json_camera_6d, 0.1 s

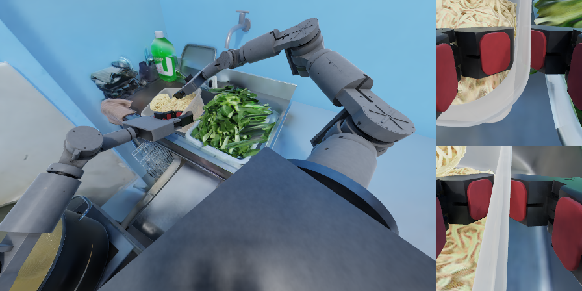R -248 -347 915, -62 0 78, 52 -75 41, 3. L -168 -167 740, 49 -40 77, 87 28 -41, 2. Base. Head -42 50. Camera 706, 0 -65 -76
{"right": {"position": [-0.248, -0.347, 0.915], "rotation": [-0.587, -0.660, -0.469, 0.516, -0.752, 0.411], "gripper": 0.003}, "left": {"position": [-0.168, -0.167, 0.740], "rotation": [0.051, -0.872, -0.487, 0.870, 0.278, -0.406], "gripper": 0.002}, "base": [0.000, 0.000, 0.000], "head": [-0.733, 0.872]}

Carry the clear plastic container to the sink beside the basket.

{"right": {"position": [-0.250, -0.342, 0.921], "rotation": [-0.593, -0.661, -0.460, 0.510, -0.750, 0.421], "gripper": 0.000}, "left": {"position": [-0.169, -0.164, 0.744], "rotation": [0.040, -0.879, -0.475, 0.875, 0.260, -0.408], "gripper": 0.000}, "base": [0.000, 0.000, 0.000], "head": [-0.730, 0.874]}
